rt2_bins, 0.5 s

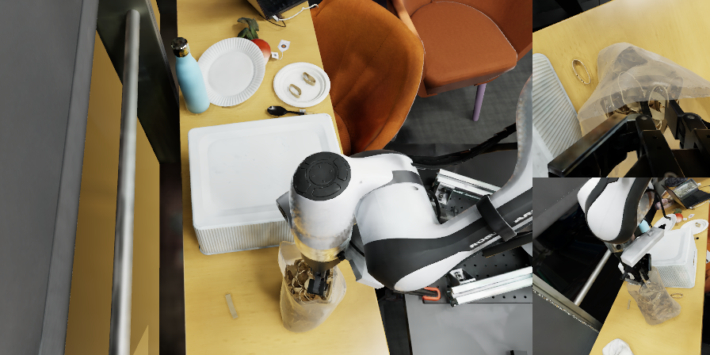R 556 158 229, -12 10 -99, 20 98 7, 21. Camera 656 355 1009, 2 -45 -89, -100 -4 0

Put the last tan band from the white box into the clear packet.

0 125 129 119 127 127 127 255
